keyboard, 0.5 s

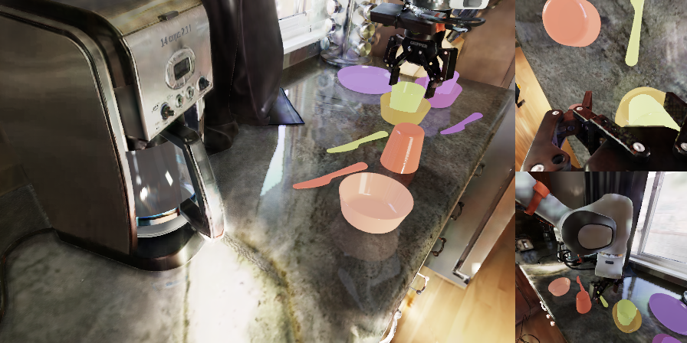R 336 311 705, 3 100 -4, -53 5 85, 88. Camera 424, 1 60 80, 100 -1 0

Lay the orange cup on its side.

> f10 s40 k9 j15
